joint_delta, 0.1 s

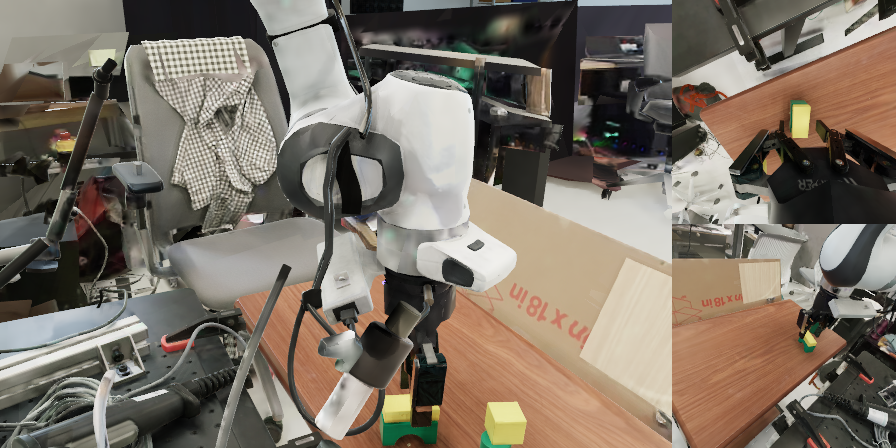R joints 7 30 -13 -135 21 164 -6, 488 -83 49, 1 -1 -100, 31 95 -1, 60. Camera 197 -553 479, 36 85 -38, 92 -39 0

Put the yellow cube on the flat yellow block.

R538420444482452432539500
